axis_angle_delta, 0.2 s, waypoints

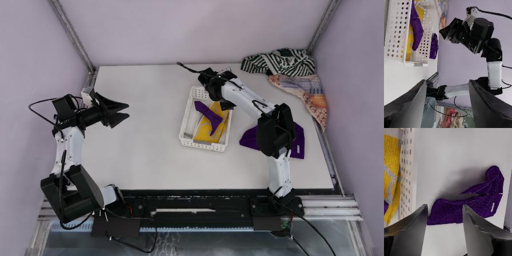R 392 -174 151, 49 -49 -73, -4 -84 54, 39. L 298 260 256, 63 -75 -21, 8 -21 97, 50. Camera -182 -7 953, 50 2 -87, 0 -100 -3

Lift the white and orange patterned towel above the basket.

right position: 2.5 -3.7 1.3; rotation: -0.01 0.26 0.97 9.2; gripper: 3.9
left position: 0.0 0.0 0.0; gripper: 5.1
